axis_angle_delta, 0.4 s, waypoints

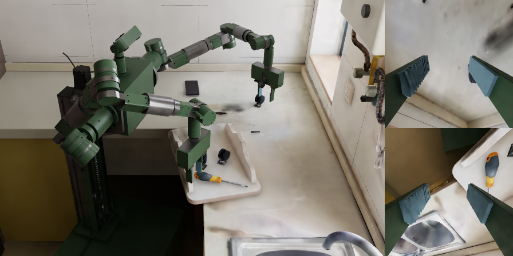R 385 -248 168, 0 0 -100, 21 98 0, 59. L 514 454 122, 3 0 -100, -90 44 -2, 62. Camera 775 -1443 1226, -26 78 -56, 95 31 0

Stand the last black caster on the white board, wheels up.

right position: 0.0 0.0 0.0; gripper: 5.9
left position: -4.5 10.8 -2.7; rotation: -0.07 0.98 -0.16 1.6; gripper: 6.3
